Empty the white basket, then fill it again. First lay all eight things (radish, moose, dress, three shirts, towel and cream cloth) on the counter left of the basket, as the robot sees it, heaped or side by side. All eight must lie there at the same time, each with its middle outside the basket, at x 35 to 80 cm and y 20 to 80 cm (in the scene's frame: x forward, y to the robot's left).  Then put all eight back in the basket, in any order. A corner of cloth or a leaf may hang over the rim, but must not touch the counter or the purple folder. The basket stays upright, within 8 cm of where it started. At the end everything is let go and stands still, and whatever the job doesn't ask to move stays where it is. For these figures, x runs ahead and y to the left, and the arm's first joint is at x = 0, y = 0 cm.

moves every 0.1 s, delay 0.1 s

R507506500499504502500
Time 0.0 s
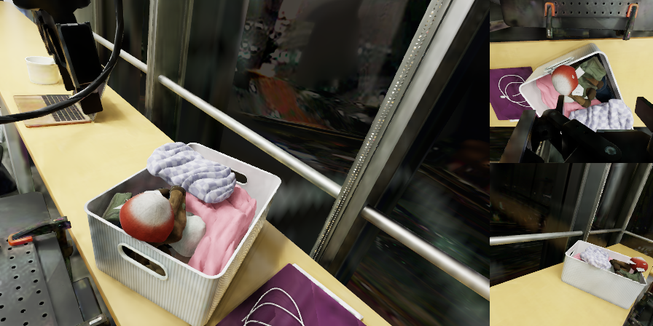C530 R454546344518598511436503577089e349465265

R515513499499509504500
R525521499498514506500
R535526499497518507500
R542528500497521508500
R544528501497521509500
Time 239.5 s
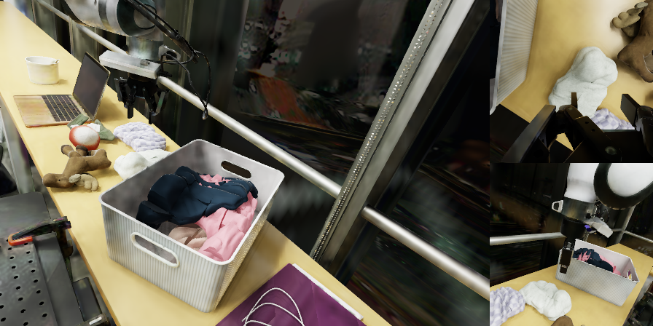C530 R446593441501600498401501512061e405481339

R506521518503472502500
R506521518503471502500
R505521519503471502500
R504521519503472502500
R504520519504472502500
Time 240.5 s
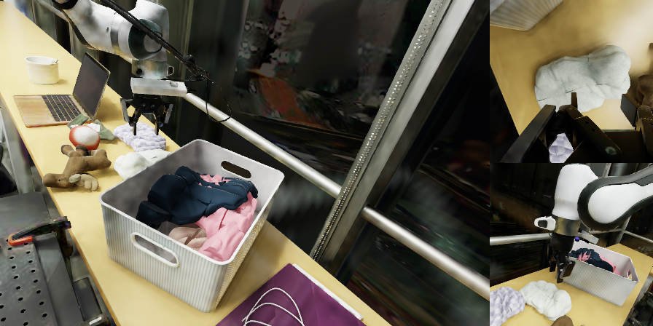C530 R448606446501600497415499447061e411491345

R503523517503475502500
R502525517504479502500
R502535516504486502500
R502542515504491502500
R502543514504495502500
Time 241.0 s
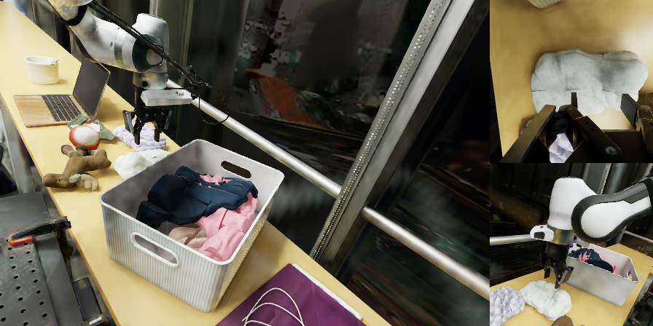C530 R448615448501600497429499430061e414497347

R502541513504496502500
R502535512504497502500
R503529512504497502500
R503523511504498501500
R504519511504498501500
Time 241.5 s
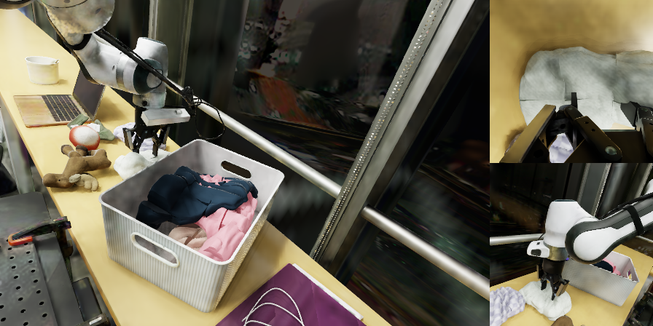C530 R447629449500600497429498429061e416504351

R504516510503498501500
R503512509503498501500
R503512509503498501500
R503513509503498500500
R503514508503498500500
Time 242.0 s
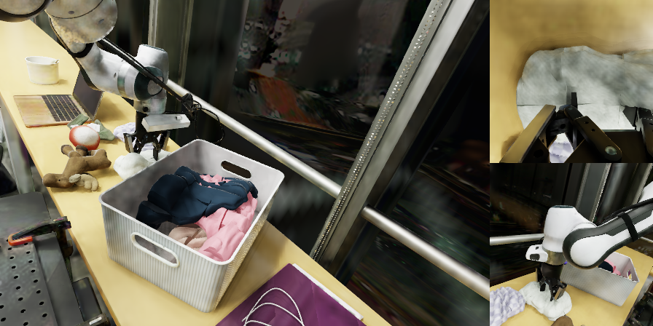C530 R448631449500600497429498429061e416507352

R502515508503498500500
R502513508503498500500
R502511508503498500500
R502508508503498500500
R502507508503498500460
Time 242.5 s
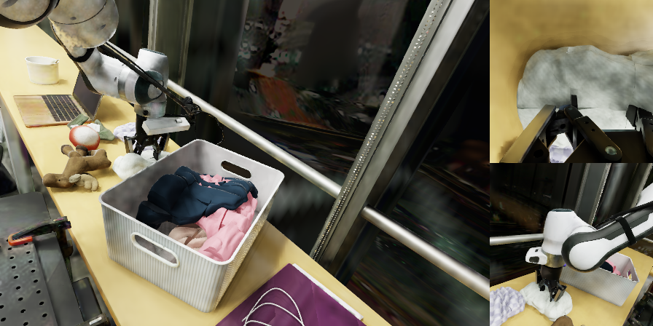C530 R448633450500600498429498429061e417509352

R502507507503498500460
R501507506503498500460
R501506503502498501460
R501504502501499501462
R501502501500499501471
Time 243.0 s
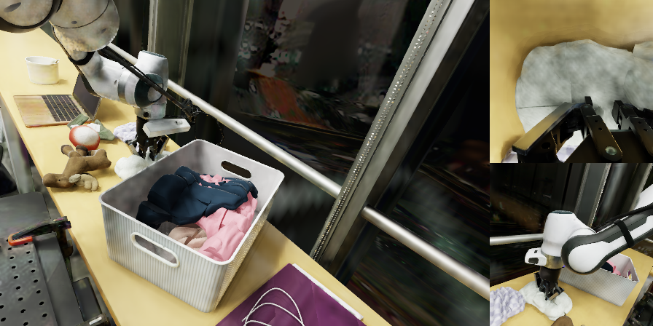C530 R448636451500600500431500428021e417510352

R500498501500500500479
R500499501500500501485
R499499500500500501486
R499499500500500501486
R499499500500500501487
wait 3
R498499500
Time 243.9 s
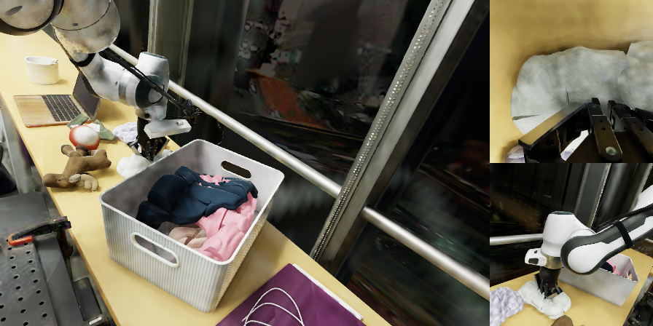C530 R449635451500600500431500427014e417510353

R498499500
R498499499
R498499499
R498499499
R498499499
hold
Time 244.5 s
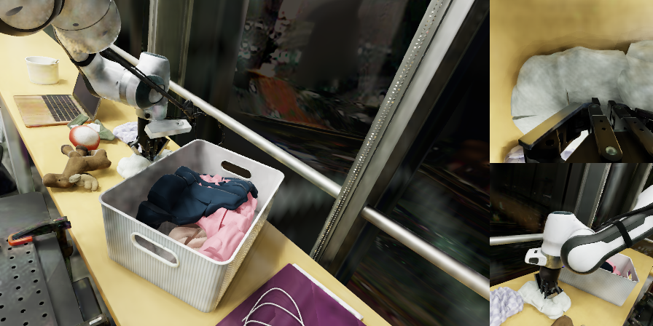C530 R449635451499600500431500427014e417510352

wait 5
R499491500
R500482500
R500465500
R501449499
R502432497
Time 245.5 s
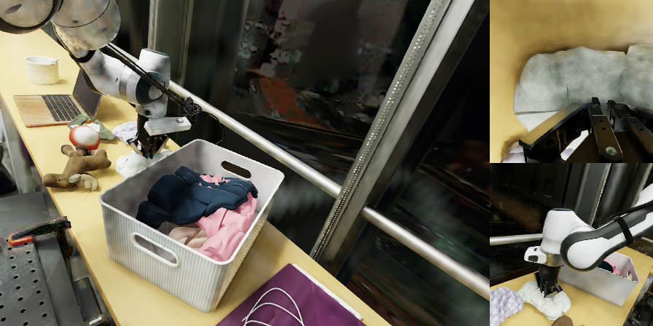C530 R448630453498600500431499428014e417507351

R502422495
R502418493
R502418490
R501420489
R501423489
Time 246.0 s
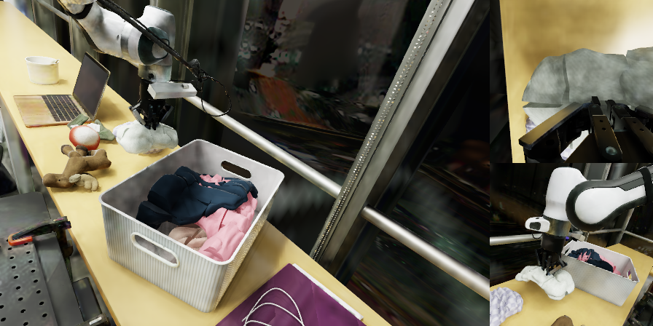C530 R448602454498600501431499428014e414496346

R502425489
R503425491
R504436493
R504446495
R504467496
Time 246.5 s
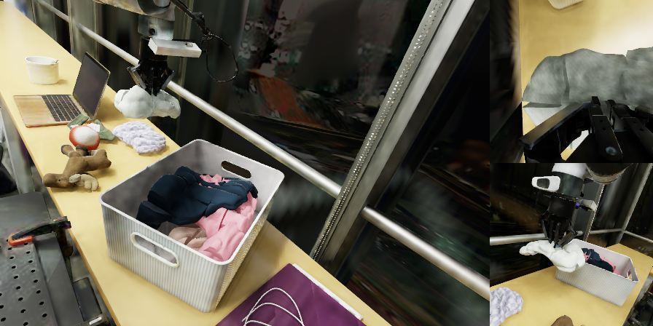C530 R448576453498600500432499427014e411487341

R504483496
R505494497
R505498497
R505498497
R505498498
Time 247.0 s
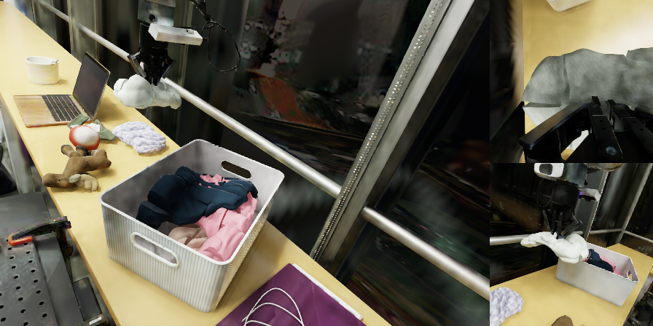C530 R447572452498600500432499427013e410485340

R505498498
R504498498
R503498499
R502498499
R501498499
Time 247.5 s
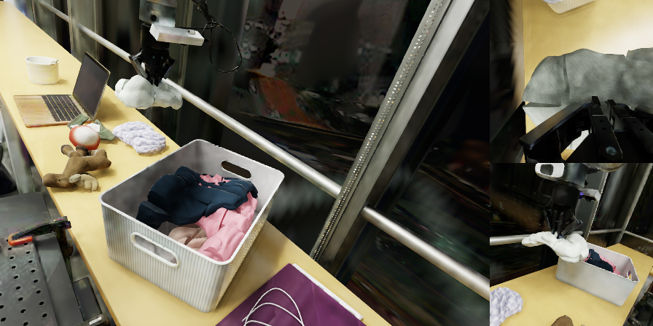C530 R448572452498600500431499427013e410485340

R501498499
hold
hold
hold
hold
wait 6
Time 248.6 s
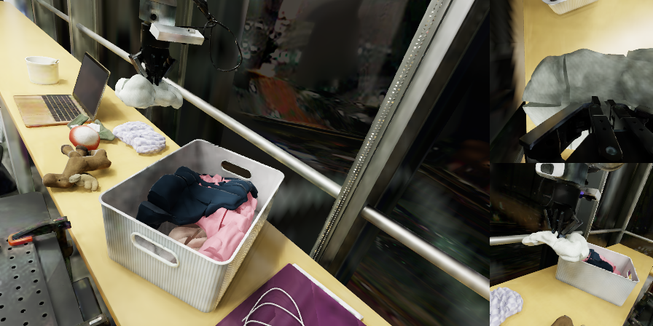C530 R449571452498600500431499427013e410484339

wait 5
R511501495500507499490
R521501488500513499490
R532500481500519499490
R537500477501522500490
R528499481501518501490
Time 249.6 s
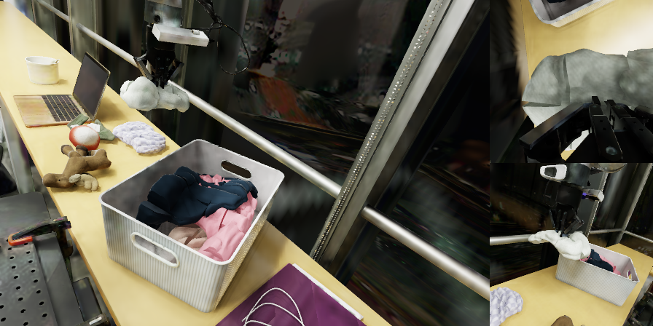C530 R457572447501600499421501438013e411484338

R527500481502519502490
R526500481502521503490
R518500486502517503490
R522500484502519503490
R525500482502521503490
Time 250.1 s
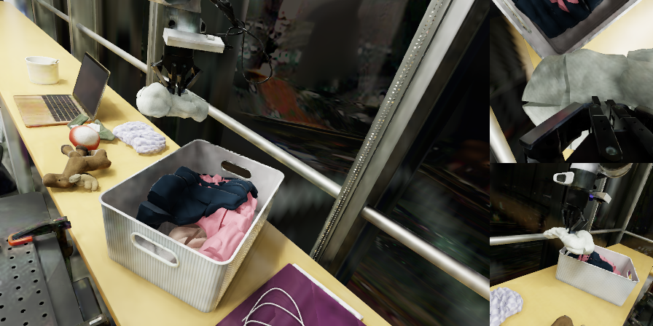C530 R469571439502600499409502458013e413482335

R519500486502517503490
R523500484502519503490
R526501483502521503490
R519501487502517503490
R523501486503519503490
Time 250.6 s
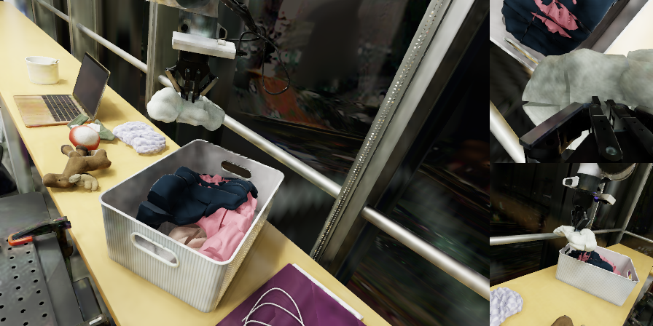C530 R481571430503600498402502480013e415482332

R526500485503521503490
R520500489503517503490
R523501487502519503490
R526501486502521503490
R519501491502517503490
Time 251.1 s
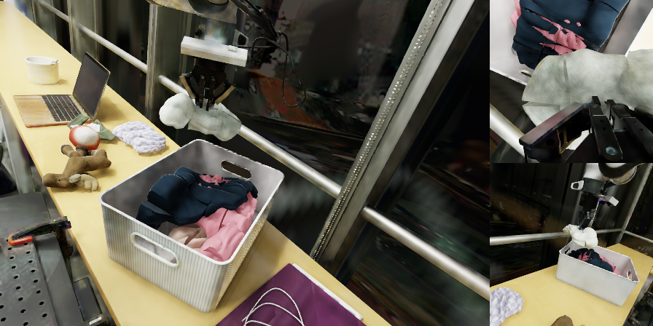C530 R492572422503600498400503504013e418482330

R522504491503519503490
R525506491503522503490
R528511491503525503490
R530516491503526503490
R529524494503524502490
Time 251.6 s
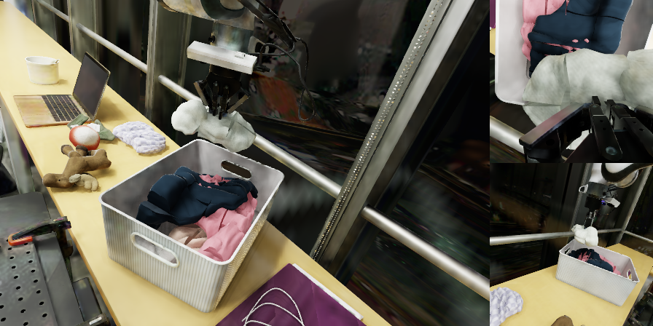C530 R502573414502600498405503531013e420482329

R527529497503522502490
R523538500503515502490
R520544502503509503490
R517548503502505503490
R513551504502503503490
